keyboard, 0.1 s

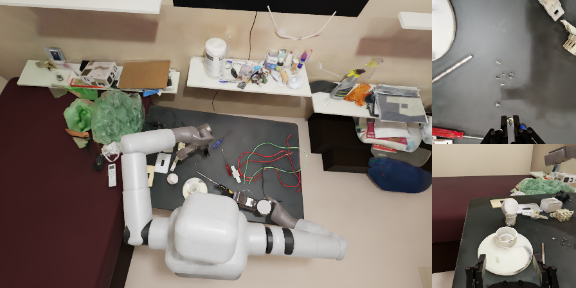R 12 1138 168, -94 21 28, 29 0 96, 70. L -45 1165 398, -1 100 -1, -48 0 88, 8. Camera 1238, 2 93 36, 100 -2 0

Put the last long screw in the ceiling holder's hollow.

L> a3 r1 s6 x8
